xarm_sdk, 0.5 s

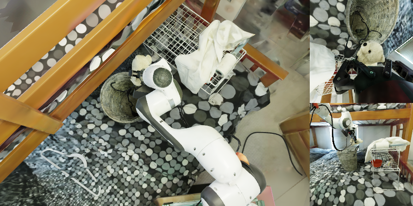R 726 342 385, 40 23 -89, 13 95 30, 81. Camera 310 311 1411, 25 -2 -97, -8 -100 0
arm.set_servo_cartesian([726.1, 342.0, 384.8, 161.2, 20.5, 165.7])
arm.set_gripper_position(779)

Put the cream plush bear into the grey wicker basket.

arm.set_servo_cartesian([664.9, 389.4, 366.4, 164.3, 22.3, 162.6])
arm.set_gripper_position(398)
